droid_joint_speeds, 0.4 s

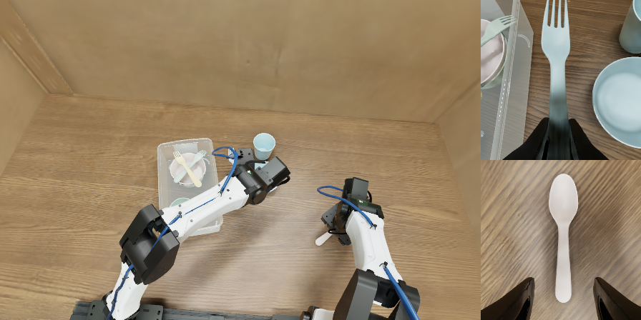R joints -14 88 54 -47 6 37, 279 -335 76, 12 -14 -98, -77 -64 -1, 47. L joints -46 122 104 -57 -35 -56, 391 -28 132, 56 24 -80, 26 -96 -11, 16. Camera 19 -40 924, 48 1 -88, 7 -100 2

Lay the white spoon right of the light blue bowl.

[-0.02, 0.21, -0.18, 0.39, 0.00, -0.02, 0.49, 0.04, 0.06, -0.76, 1.10, 0.01, 0.05, 1.00]
